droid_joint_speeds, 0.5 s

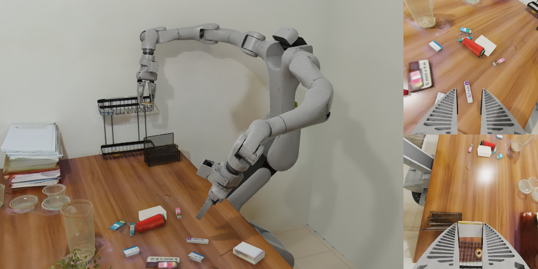R joints 31 -74 -116 -82 22 4 78, 551 -383 339, 16 28 -95, 97 12 20, 51. L joints 39 75 54 -73 -39 34 -62, 541 421 150, 28 -45 -85, -66 -73 17, 51. Camera 1005 1686 932, -32 -88 -34, -94 34 0

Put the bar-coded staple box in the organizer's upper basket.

[0.18, 0.61, -0.60, 0.78, -0.19, 0.53, -0.01, 0.61, -0.21, -0.38, 0.27, 0.36, 0.64, 0.02, 0.12, 0.56]
